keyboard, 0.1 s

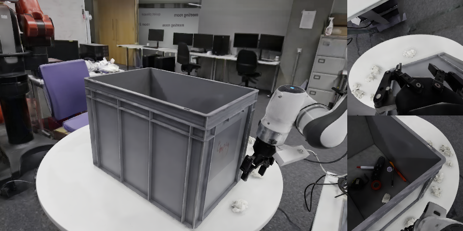R 302 494 680, -14 99 9, -85 -7 -52, 87. Camera 649, 2 37 93, 100 -5 0

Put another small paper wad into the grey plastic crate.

> a1 f10 w1
